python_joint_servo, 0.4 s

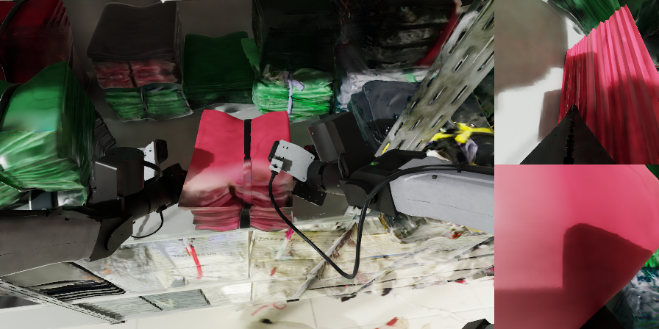R joints 26 93 51 -8 1 -41, 369 -135 73, 58 26 -77, 77 -47 43, 0. L joints -23 104 42 29 17 -44, 390 82 60, 61 -60 -51, -10 -70 70, 0. Camera 53 7 574, 57 -7 -82, -11 -99 1
right.servo_j([0.455, 1.618, 0.883, -0.148, 0.015, -0.710])
right.gripper.move(0.000)
left.servo_j([-0.404, 1.809, 0.734, 0.506, 0.305, -0.761])
left.gripper.move(0.000)

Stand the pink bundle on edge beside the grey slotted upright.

right.servo_j([0.468, 1.671, 1.000, -0.164, -0.122, -0.748])
left.servo_j([-0.431, 1.808, 0.758, 0.569, 0.349, -0.783])
